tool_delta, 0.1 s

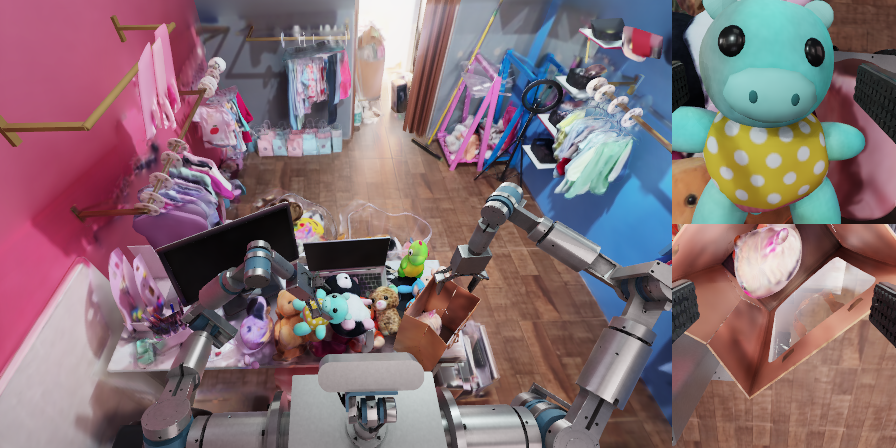R 354 915 527, -1 100 1, 100 1 8, 92. L -28 974 515, 48 88 4, 9 0 -100, 92. Camera 1290, -1 75 66, 100 1 0

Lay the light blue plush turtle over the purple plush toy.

R500500500500500500501 L500499513500500500501
